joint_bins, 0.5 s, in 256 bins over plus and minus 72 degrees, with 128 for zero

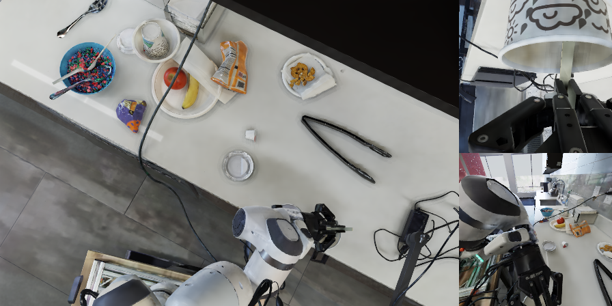R joints -39 -6 -9 -145 -116 151 136, 339 -445 134, 16 -82 -55, 98 19 1, 9. Camera 230 -147 1392, 19 4 -98, 23 -97 1

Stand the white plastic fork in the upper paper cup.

128 128 128 128 128 129 128 63
